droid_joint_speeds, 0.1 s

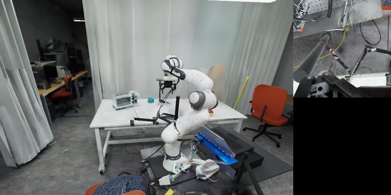R joints -54 -45 -30 -114 -19 74 22, 88 319 522, -4 -2 -100, -97 24 3, 88. Camera -458 -783 926, 28 90 -34, 95 -30 0

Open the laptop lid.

[-0.10, 0.14, -0.19, 0.29, -0.05, -0.12, 0.07, 0.00]
